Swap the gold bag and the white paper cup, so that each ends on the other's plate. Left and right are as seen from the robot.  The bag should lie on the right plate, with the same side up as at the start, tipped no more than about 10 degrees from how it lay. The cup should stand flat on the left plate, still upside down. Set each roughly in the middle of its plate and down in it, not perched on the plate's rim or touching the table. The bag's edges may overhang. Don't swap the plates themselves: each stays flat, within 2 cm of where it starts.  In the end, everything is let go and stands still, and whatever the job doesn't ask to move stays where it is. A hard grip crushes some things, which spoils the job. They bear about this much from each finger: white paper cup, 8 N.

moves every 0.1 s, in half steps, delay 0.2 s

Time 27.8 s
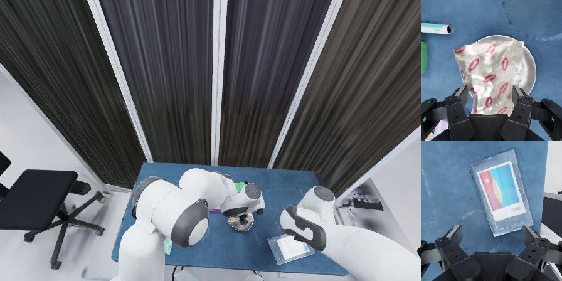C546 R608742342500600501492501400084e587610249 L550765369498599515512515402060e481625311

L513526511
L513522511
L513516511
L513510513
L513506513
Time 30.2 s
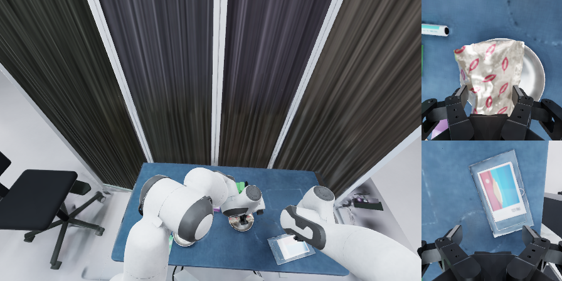C546 R608743342500600500492500400084e587610250 L551770371497599515513516402060e484629315

L508528504
L508528504
L510522504500498496525
L510516504500498496525
L512510503500500494523
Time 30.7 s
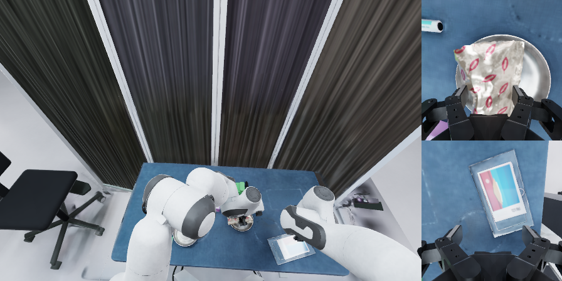C546 R608743342500600500492500400084e587610250 L550775371496599515513515402062e485631317

L510506504502500494514
L510506502
L508506502
L506506498
L504506498
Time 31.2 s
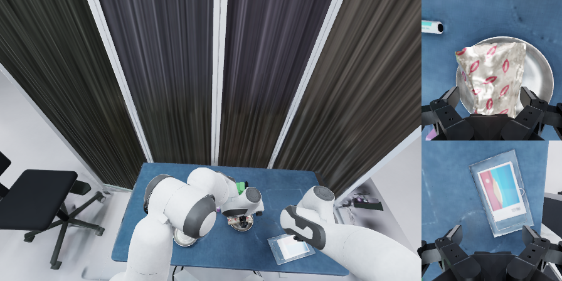C546 R608743342500600500492500400084e587610250 L551775371497599516514516402085e486632318

L502504498
hold
hold
hold
L500494498
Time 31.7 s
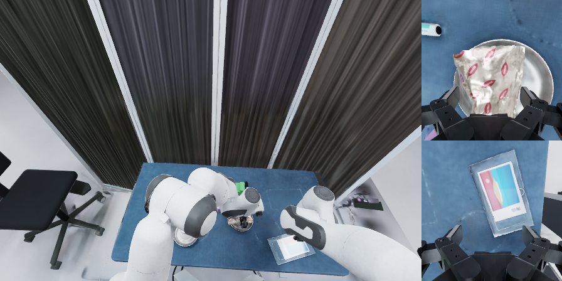C546 R608743342500600500492500400084e587610250 L552776371498599516514516402085e486631317

L500492496
L500484494
L500478494
L500456490
L499436488
L497406480
L489382472
L480364467496502506500
L474356463496504506500
L470378465496504506500
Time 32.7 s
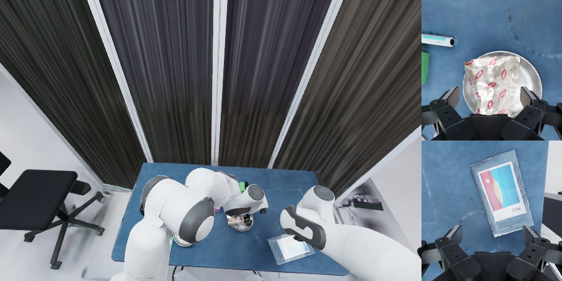C546 R608743342500600500492500400084e587610250 L556763371501599516516516403085e484626312

L466404466496504506500
L467444470496504506500
L469472471496504506500
L473490475494504506500
L475498477494504506500
